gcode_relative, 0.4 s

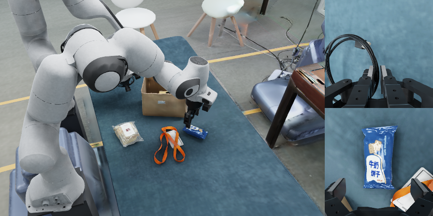R 586 -117 84, 0 0 -100, -72 -70 0, 85. L 354 244 57, 16 44 -88, 10 -90 -43, 8. Camera 207 -906 1020, 20 68 -70, 96 -29 0

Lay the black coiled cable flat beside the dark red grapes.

T2 G91 G1 X0.1 Y-0.7 Z-17.4 A0.0 B-0.1 C-0.1 S0.0
